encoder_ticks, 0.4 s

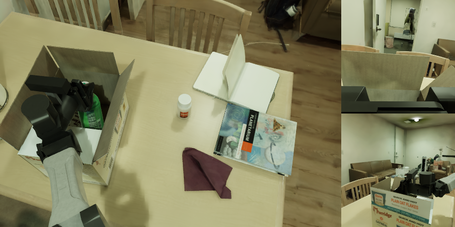R joints 44 125 98 23 40 -3, 518 351 219, 100 7 -4, 7 -99 9, 27. Camera 145 0 814, 50 14 -85, 27 -96 0
2553,3471,3168,2311,2507,2013,27

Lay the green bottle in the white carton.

2539,3543,3280,2157,2501,2052,0
